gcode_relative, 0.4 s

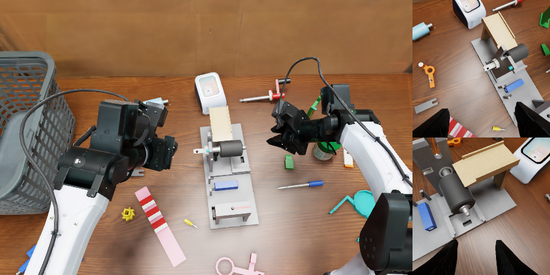R 401 -149 173, 29 66 -69, 91 -41 -1, 37. L 323 140 284, 55 -32 -78, -33 -93 15, 60. Camera 20 36 866, 48 0 -88, -2 -100 -1

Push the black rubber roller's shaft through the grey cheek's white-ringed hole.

T1 G91 G1 X-2.5 Y12.0 Z-19.4 A-6.5 B-10.9 C10.6 S36.4
T2 G91 G1 X-29.6 Y17.1 Z-12.7 A-13.0 B4.0 C7.4 S59.3
